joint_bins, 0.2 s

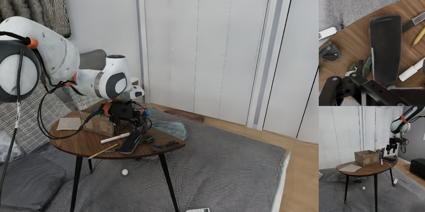R joints -4 11 5 -115 -1 132 -3, 619 17 88, 13 1 -99, -12 99 -1, 88. Camera -92 -462 584, 83 38 -40, 41 -91 -1

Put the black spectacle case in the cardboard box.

128 128 128 128 128 128 128 255
